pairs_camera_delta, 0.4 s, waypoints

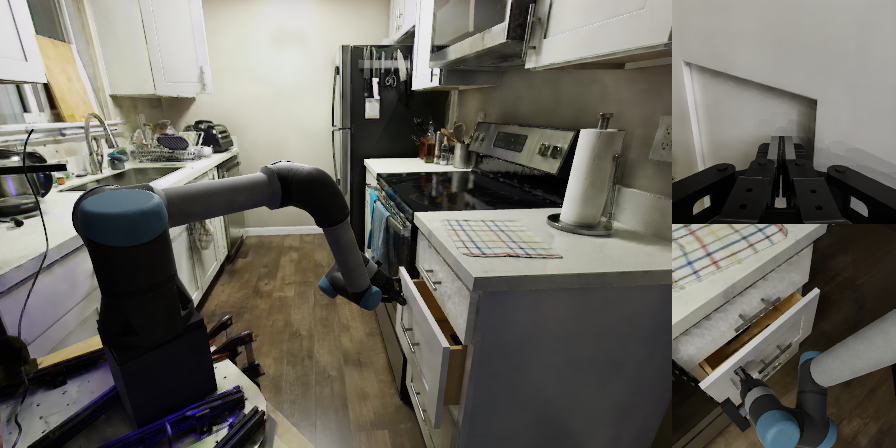R 239 279 1188, 74 65 13, 67 -71 -22, 1. Camera 373, -1 -94 -34

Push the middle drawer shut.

position x=+30 y=+0 z=+0 rotation rx=+0.1 ry=+0.4 rz=-1.4 grip=-1
